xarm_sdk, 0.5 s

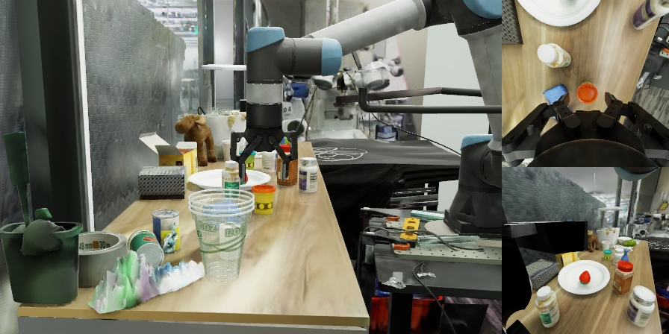R 565 300 79, 1 0 -100, -99 -17 -1, 76. Camera 521 1357 307, 7 -98 -19, -100 -7 0
arm.set_servo_cartesian([565.1, 300.3, 78.9, -179.7, 0.0, -80.2])
arm.set_gripper_position(761)

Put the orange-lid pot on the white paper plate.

arm.set_servo_cartesian([565.0, 302.5, 51.9, -180.0, 0.0, -80.2])
arm.set_gripper_position(360)
